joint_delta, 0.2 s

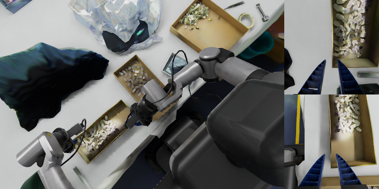R joints -52 -20 62 -103 131 -71 84, 261 137 81, 2 50 -87, 100 -5 0, 30. L joints -49 67 -45 -62 -96 -76 1, 415 422 86, 0 -9 -100, -100 4 -1, 31. Camera 211 127 1007, 13 -12 -98, -69 -72 0

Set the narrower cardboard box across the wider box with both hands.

R506532518556516531485499 L508468490537488526516499
